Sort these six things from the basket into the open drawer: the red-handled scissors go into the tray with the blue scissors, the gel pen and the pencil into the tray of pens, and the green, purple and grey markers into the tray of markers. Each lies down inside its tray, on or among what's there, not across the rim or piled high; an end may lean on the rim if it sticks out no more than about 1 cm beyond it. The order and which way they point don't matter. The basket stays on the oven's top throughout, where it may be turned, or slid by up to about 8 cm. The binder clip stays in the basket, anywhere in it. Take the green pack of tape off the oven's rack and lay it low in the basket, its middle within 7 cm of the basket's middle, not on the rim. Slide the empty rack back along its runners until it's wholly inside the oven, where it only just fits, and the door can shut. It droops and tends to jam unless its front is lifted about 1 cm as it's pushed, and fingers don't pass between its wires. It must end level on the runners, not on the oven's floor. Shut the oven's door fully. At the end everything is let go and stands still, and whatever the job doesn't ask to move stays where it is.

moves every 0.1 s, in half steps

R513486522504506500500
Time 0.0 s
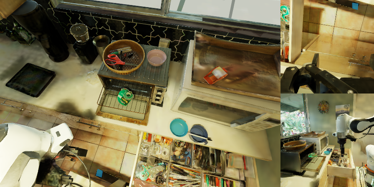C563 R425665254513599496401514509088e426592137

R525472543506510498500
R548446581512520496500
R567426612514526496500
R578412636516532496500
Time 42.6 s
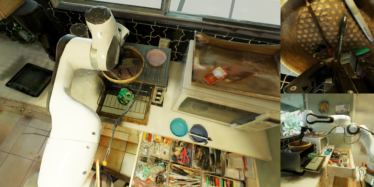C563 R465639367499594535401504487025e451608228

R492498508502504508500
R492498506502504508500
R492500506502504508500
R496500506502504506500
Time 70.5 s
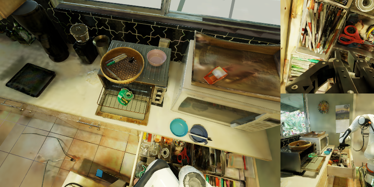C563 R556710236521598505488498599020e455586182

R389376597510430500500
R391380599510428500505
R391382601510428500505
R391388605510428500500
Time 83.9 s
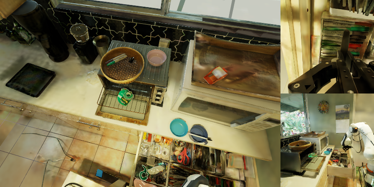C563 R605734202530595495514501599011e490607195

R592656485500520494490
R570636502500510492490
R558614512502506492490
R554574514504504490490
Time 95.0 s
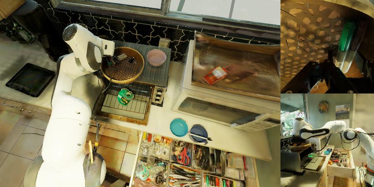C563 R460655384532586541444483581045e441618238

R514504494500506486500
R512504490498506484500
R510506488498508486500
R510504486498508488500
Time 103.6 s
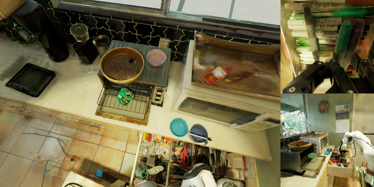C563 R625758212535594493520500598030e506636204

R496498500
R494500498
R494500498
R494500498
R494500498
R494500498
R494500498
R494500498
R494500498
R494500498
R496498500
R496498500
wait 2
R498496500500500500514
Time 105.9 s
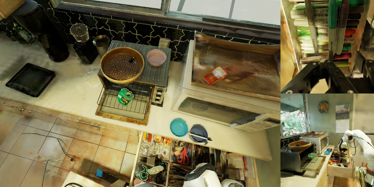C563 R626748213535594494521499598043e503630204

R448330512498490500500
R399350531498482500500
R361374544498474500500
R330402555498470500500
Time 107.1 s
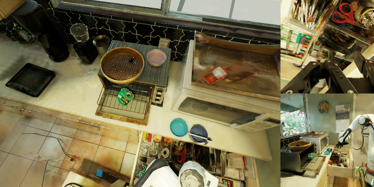C563 R564701242536593510474500596044e454586181

R338416571506470494530
R344418581506470494528
R349420590504470494519
R359422598504470494511
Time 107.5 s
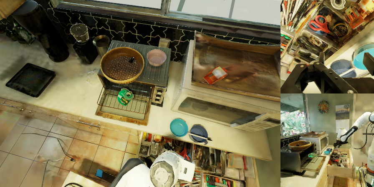C563 R539690256535592519456498590072e442583168

R367426606504470494500
R379430617504470494500
R386434625504472494500
R392438635504472496500
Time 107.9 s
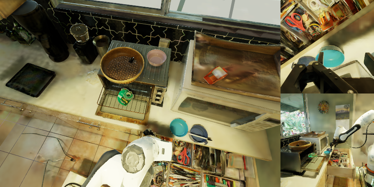C563 R518680273533591527439498579073e437584162

R400438643502474496500
R406440651502474496500
R409442659502472496500
R409452665502472498500
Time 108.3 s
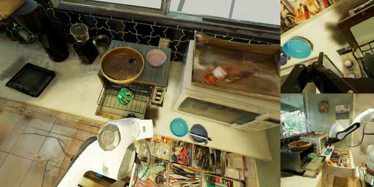C563 R499671293529589534427498568073e437584165

R407460671500470498500
R405474671500468496500
R403484673500466496500
R415502656500470496500
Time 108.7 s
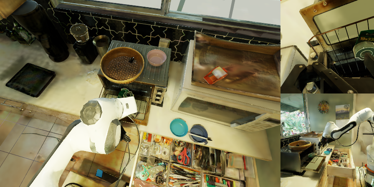C563 R481667313524589539416499554073e439583175

R428514638500476498500
R455518607500484498500
R474514585500488498500
R494506562502494498500
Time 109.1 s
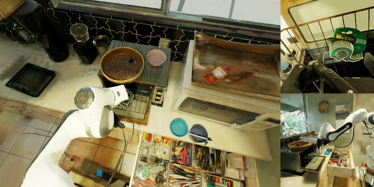C563 R471670325521589540411501546073e440584184

R505498548
R509494538
R509494534
R509494532
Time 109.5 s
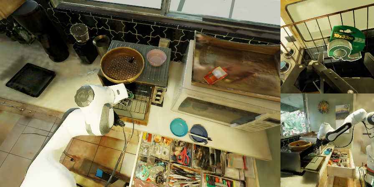C563 R471670326521589540411501546073e440585186

R509496532
R507498530
R507500522
R506502514
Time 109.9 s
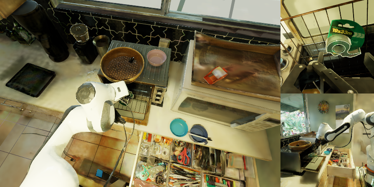C563 R472670330521589541411500546073e441585189

R504500506
hold
R502496496
R502498494
R502498494
R502498494
R500498494
R500498494
R500498494
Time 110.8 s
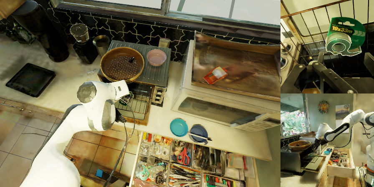C563 R472670331521589541411500546073e441585190

R500498494
R500498494
R498500494
R498502494
R498504494
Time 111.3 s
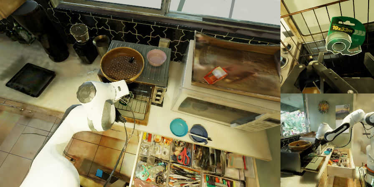C563 R472670330522588541411500546073e441585189

R498502496
R498502496
hold
hold
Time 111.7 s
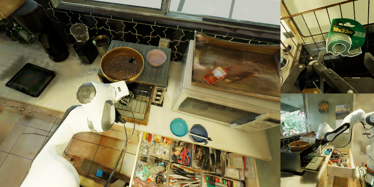C563 R472670330522589541411501546073e441585189

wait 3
R506522512498504502500
R513542522496508504500
R517562531496512504500
R523574541496514504500
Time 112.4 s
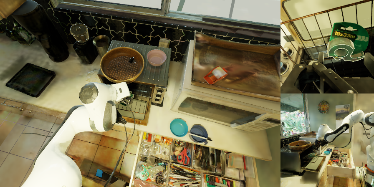C563 R473675330522589539412501547073e441586191

R523570547498512504500
R521562549498510502500
R519546547500508502500
R517536543502506502500
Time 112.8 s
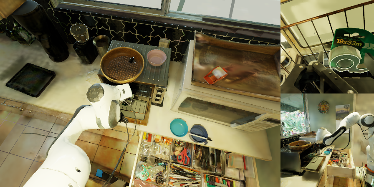C563 R475684333522590537413501549073e443588198

R513522534
R511512528
R507506524
R507502522
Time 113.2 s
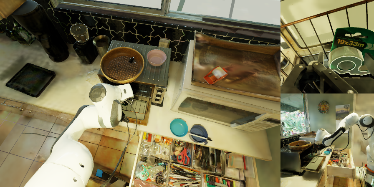C563 R476685334522590538413500549073e444589200

R505502520500506500460
R505504520500506500460
R505506518500504500460
R504506512498502500460
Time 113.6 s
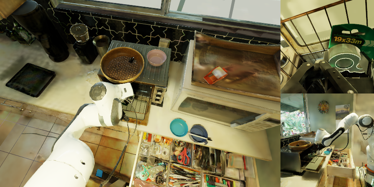C563 R476685337522590538414500551057e444589201

R502506506498502500460
R500506500498502500460
R500506498498502500460
R498508496
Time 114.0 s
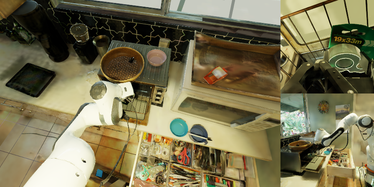C563 R477685337523590538414500551057e444590202

R498506496
R498506496
R498506496
R498506496
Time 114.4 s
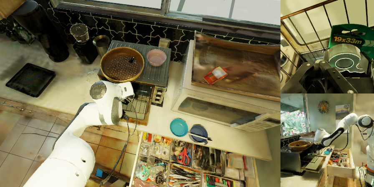C563 R477685337523590538414500552057e444590202

R498506496
R498506496
R498506496
R498506496
R498506496
R498506496
R498506496
R498490494
R498472492
R493444468
R488418444
R480388417
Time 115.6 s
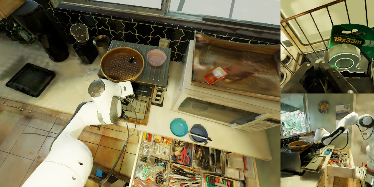C563 R477681335524591535415502553057e443589199

R475372395506498502490
R471352393506496502490
R471340401504494502490
R476324429504494502490
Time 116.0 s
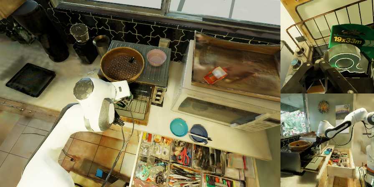C563 R476665325525590535416502555057e440585186

R479314457504492504490
R484320506502492504490
R487332548502492504490
R487382600502492504490
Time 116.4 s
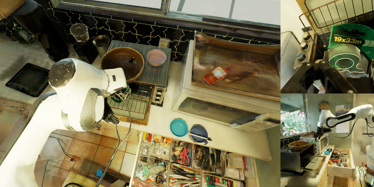C563 R474637321525590535417501555057e439584180

R486430640500490504490
R487474668500490504490
R489494682500492504490
R491498686500492504490
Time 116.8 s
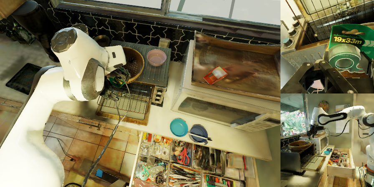C563 R473634341524591534416502554057e441589199

R491492682500494504490
R491504660502494504490
R494520642506494504490
R497540598506494504490
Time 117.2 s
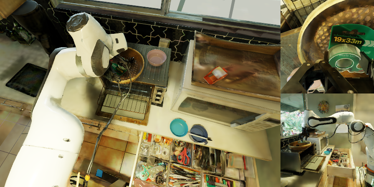C563 R472641361523592532416502554057e444600221

R498554560506496502490
R499550534506496502490
R497538520510496502490
R498522510510496502490
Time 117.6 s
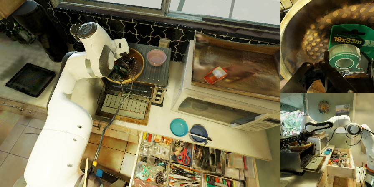C563 R472654367522593531415502553057e445606227

R500510504510496502490
R500494500510498500490
R500494496508498502490
R500494494506498502490
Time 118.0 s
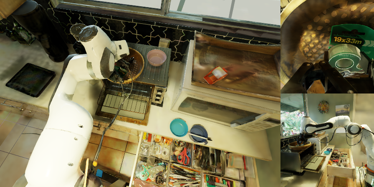C563 R472655368522592533415502553057e445605227

R500494494506498502490
R500494494506498502490
R500494494506498502490
R498494492
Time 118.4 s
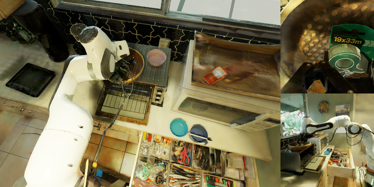C563 R472655368522591534415501552057e445605226

R496496492
R496496492
R496496494
R496496498
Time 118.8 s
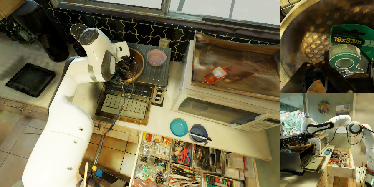C563 R472654367521591535415500552057e445603224

R496496502
R498496504
R498496504
R500496504
R500496504
R500496504
R500496504
R500496504
R502496504
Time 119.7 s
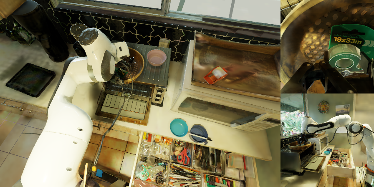C563 R472654367521591535415500552057e445603224

R502498504
hold
hold
hold
hold
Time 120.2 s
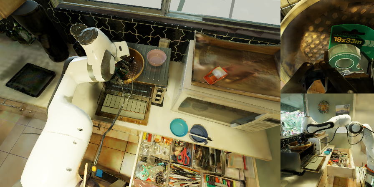C563 R472654367521591535415499552057e445603224

R502500502498500500514
R500500502498500500514
R500500502498500500514
R500500500498500500509
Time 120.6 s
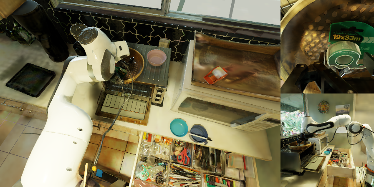C563 R472653367521591536415499552070e445603224

R500482500
R500460500
R494418490
R489386480500496500500
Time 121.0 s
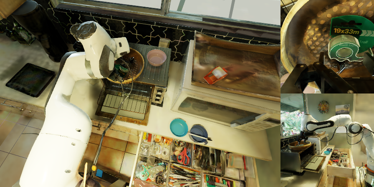C563 R472646367521591535415499553071e445603224

R480398433498484500500
R480434433498482500500
R477458387496476498500
R475486345496468498500
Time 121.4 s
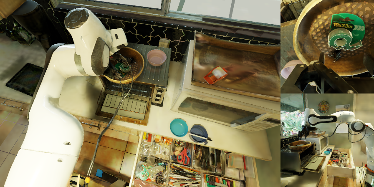C563 R470634360518591537411499546071e444598216

R470500309496462498500
R468524285498460498500
R467546271500460496500
R472596289504468496500
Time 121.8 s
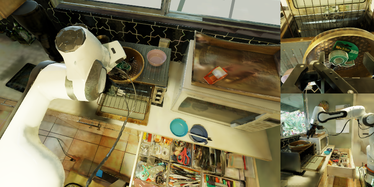C563 R466633337510592539404499528071e441587193

R479642313506476494500
R488680352508484494500
R495700382510492494500
R501704402512496496500
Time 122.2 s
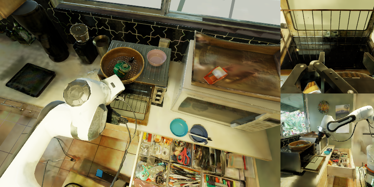C563 R464656320508590542402499521071e437583176

R503698412514496496500
R504688420514496496500
R504680424514498494500
R507646462514498494500
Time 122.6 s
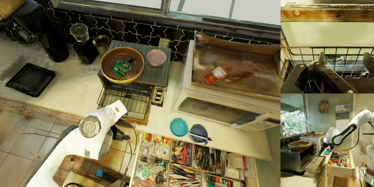C563 R464684311509587548402499521071e438583176

R510618498514498494500
R515568528514498494500
R519534547512498494500
R518506553512498494500
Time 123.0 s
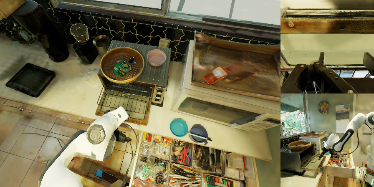C563 R465695315510584553402499521071e440585186

R516488557514496494500
R516486564516496492500
R518488573518496493500
R520496583520498493500
